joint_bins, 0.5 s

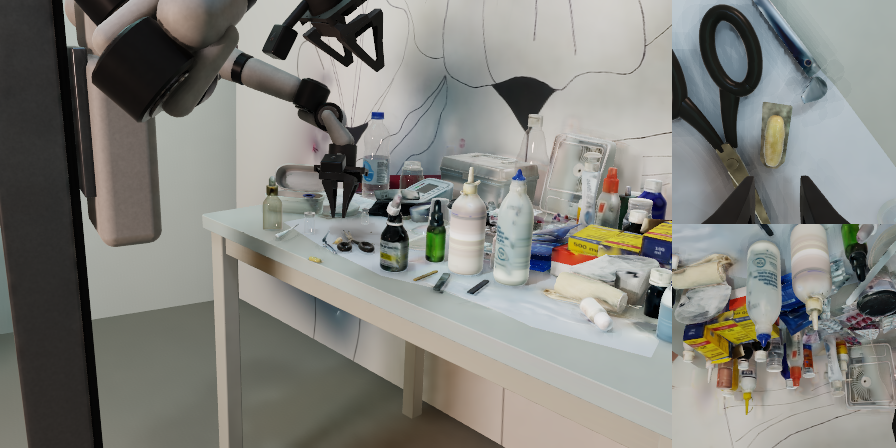R joints 51 82 115 -136 24 -66 -92, 281 -253 369, 57 1 -82, 2 100 3, 89. L joints -48 38 -65 -94 -17 4 -70, 412 55 60, -17 -20 -96, -78 63 0, 18. Camera -205 -1116 401, 45 85 -27, 89 -46 1

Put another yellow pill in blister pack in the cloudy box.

128 128 128 128 128 128 128 253 132 117 115 132 100 134 135 49
